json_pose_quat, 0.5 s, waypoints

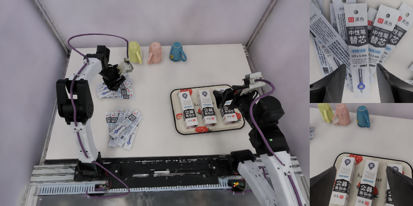R 256 -240 281, 94 30 -16, 29 -95 -8, 83. L 436 247 60, 18 -32 -93, -90 -43 -2, 47. Camera -115 39 907, 46 0 -89, -3 -100 -1
{"right": {"position": [0.256, -0.240, 0.281], "rotation": [0.126, -0.755, -0.084, -0.638], "gripper": 0.083}, "left": {"position": [0.436, 0.247, 0.060], "rotation": [0.090, 0.830, -0.525, 0.163], "gripper": 0.047}}

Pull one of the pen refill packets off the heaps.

{"left": {"position": [0.437, 0.252, 0.052], "rotation": [0.072, 0.838, -0.519, 0.153]}}
